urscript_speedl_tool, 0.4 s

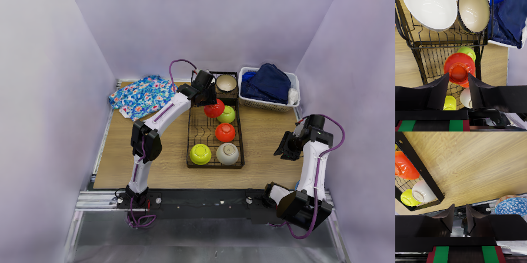R 373 791 336, -8 94 33, 89 22 -41, 30. L 69 757 604, 35 70 62, 92 -37 -11, 50. Camera 949, 1 87 49, 100 -1 0

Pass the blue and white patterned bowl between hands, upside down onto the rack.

speedl(in_tool([-0.108, 0.166, 0.045, -0.63, 0.15, -0.05]), a=5) # right
rq_move(166) # right
speedl(in_tool([0.010, -0.027, 0.073, 0.40, -0.08, 0.32]), a=5) # left
rq_move(230) # left
